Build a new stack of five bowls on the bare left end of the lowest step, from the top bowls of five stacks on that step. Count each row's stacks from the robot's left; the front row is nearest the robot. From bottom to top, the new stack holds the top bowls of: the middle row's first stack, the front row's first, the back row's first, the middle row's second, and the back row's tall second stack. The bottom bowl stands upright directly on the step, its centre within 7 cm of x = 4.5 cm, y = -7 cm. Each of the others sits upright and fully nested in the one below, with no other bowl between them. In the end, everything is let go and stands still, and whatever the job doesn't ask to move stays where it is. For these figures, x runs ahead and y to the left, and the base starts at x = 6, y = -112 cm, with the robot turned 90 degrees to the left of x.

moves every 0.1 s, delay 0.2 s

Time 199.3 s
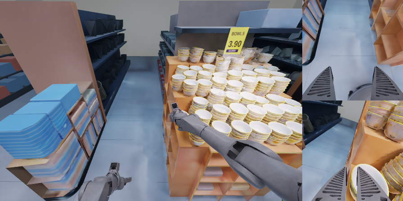C533 R547653443506553585596472511030e564588291 L451714345502587549600498500119e437607229 E500533

R499495498
R500500498
R501502498
R501502499
R501503499
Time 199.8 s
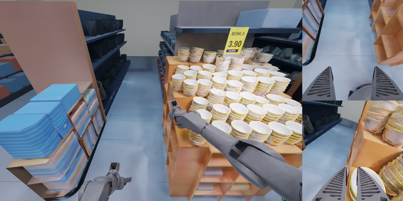C533 R546649443506553585596472511030e566588291 L451714345502587549600498500119e437607229 E500533

R501503499
R501502499
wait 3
R505494505501499500500e506497503
R522479517502497500500e524488510
R547458531504496501500e545475517
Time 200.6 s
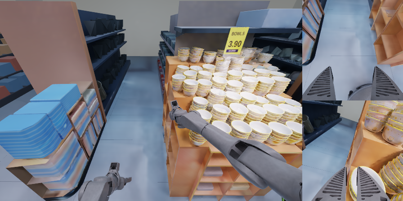C533 R547650442506554584596473511030e568587292 L451714345502587549600498500119e437607229 E500533

R575439538506497502500e560463518
R593430535507499502500e564458513
R592433526506501502500e556460506
R567448516505502501500e537471502
R533471509503501500500e517485500
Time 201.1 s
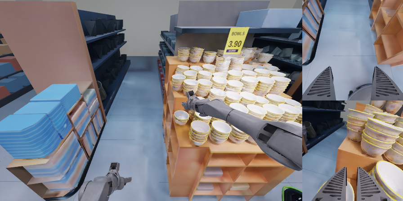C533 R573632453498551586596477516030e588575297 L451714345502587549600498500119e437607229 E500533

R508489504
R500496502
R500498501
R500498501
hold
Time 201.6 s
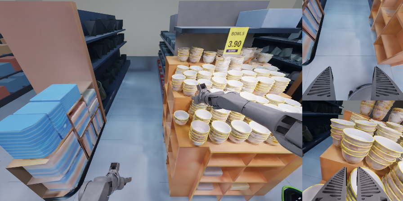C533 R585623456498548588596478514030e596569297 L451714345502587549600498500119e437607229 E500533

hold
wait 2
R500506500
R499512500501501500500
R498511500
R500514499
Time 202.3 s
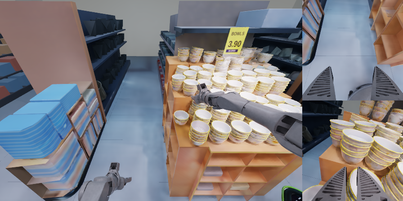C533 R585623456499547588597478513030e596569297 L451714345502587549600498500119e437607229 E500533

R503515500500500500500
R502512499
R501512499
R502515499
R501513499
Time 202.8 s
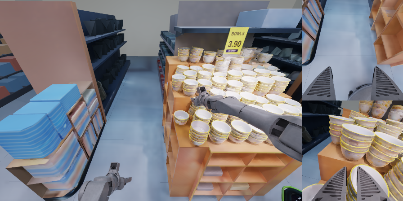C533 R586628457499547589597479512030e593571297 L451714345502587549600498500119e437607229 E500533

R500507499500499499494
R499503499500499499494
R500503499500500499495
R500503499
R500503499
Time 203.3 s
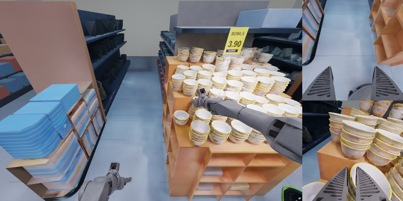C533 R586630457499546589597478513024e592572297 L451714345502587549600498500119e437607229 E500533

hold
R500501499500500500476
R500500499500500500476
R500499500500500500493
R500499500500500500495
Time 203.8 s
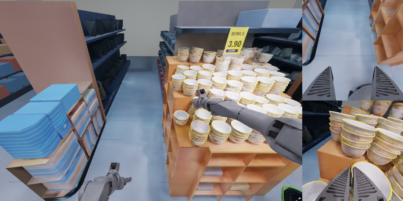C533 R586631456499547589597478513006e592572297 L451714345502587549600498500119e437607229 E500533

R500499500500500500495
R500499500500500500495
R500494499
R500489498
R499485498
R499483498
R500487500
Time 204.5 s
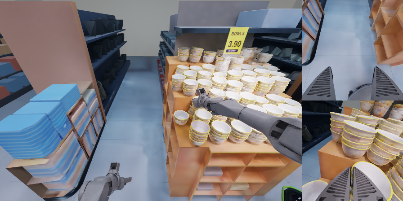C533 R586630455499547588596477513005e594572296 L451714345502587549600498500119e437607229 E500533

R500487500
R499485498
R499487499
R499488499
R498486497
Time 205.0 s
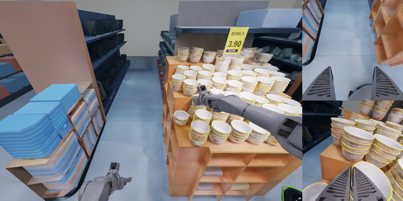C533 R585624454499547588596477513005e598570295 L451714345502587549600498500119e437607229 E500533

R498485498
R498486496
R497486494
R495485493
R497491495
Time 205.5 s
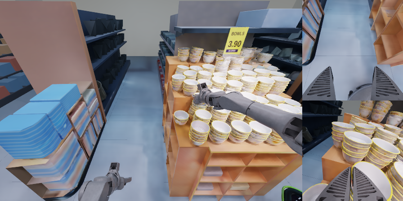C533 R584619452499547588596477513005e601569294 L451714345502587549600498500119e437607229 E500533

R499496498
hold
hold
hold
hold
hold
